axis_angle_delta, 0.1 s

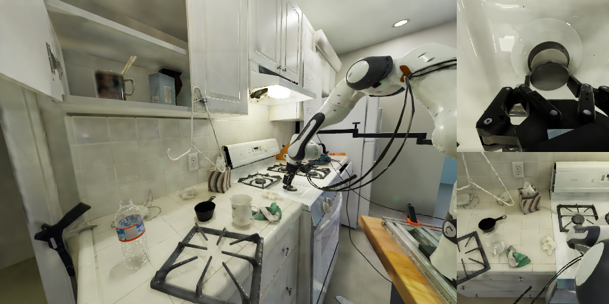R 463 -454 -4, 20 -7 -98, 26 96 -2, 65. Camera 375 531 376, 45 -88 -15, -89 -45 -3

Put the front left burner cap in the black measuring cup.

position: 0.4 -0.3 4.5; rotation: -0.57 -0.67 -0.48 0.2; gripper: 2.4
